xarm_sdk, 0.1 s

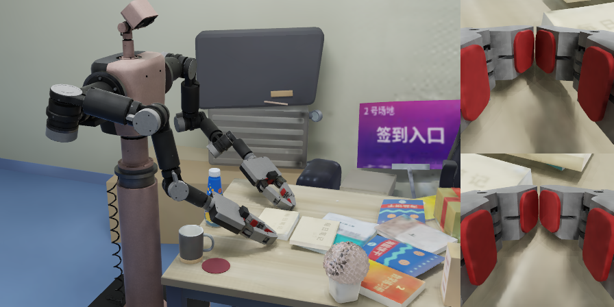R 573 -79 20, 71 43 -55, 46 -88 -10, 12. L 573 169 19, 75 -46 -47, -47 -88 9, 12. Camera 993 -1679 931, -32 88 -34, 94 34 0
right.set_servo_cartesian([572.8, -79.3, 20.2, -169.6, -55.7, 18.9])
right.set_gripper_position(97)
left.set_servo_cartesian([572.6, 168.7, 19.2, 168.9, -61.1, -18.7])
left.set_gripper_position(97)

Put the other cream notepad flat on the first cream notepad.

right.set_servo_cartesian([572.9, -70.3, 20.7, -169.4, -55.6, 18.7])
right.set_gripper_position(95)
left.set_servo_cartesian([572.9, 160.7, 21.0, 168.5, -61.1, -18.3])
left.set_gripper_position(96)
